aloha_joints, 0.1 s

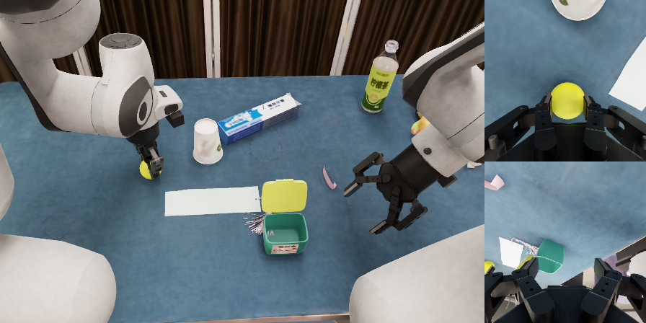R joints 15 -14 -37 -164 26 125 -27, 260 -242 111, -19 59 -79, -86 -48 -15, 77. L joints -6 12 -1 -151 0 163 4, 424 197 31, 0 0 -100, -83 -56 0, 38. Camera -171 -2 747, 65 -1 -76, 1 -100 3
[-0.107, 0.209, -0.012, -2.630, 0.008, 2.840, 0.062, 0.45, 0.267, -0.243, -0.651, -2.871, 0.454, 2.190, -0.468, 0.90]

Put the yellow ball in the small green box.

[-0.106, 0.166, -0.012, -2.638, 0.006, 2.804, 0.063, 0.00, 0.267, -0.243, -0.651, -2.871, 0.455, 2.190, -0.469, 0.91]
